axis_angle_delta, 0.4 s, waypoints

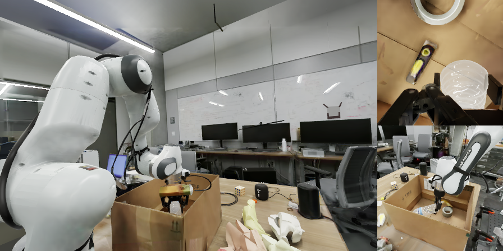R 508 138 131, 15 10 -98, -64 77 -2, 58. Camera -91 -386 538, 82 57 3, 57 -82 -6

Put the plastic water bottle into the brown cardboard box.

position: 0.6 -0.5 -4.5; rotation: 0.11 -0.98 -0.16 1.2; gripper: 1.8
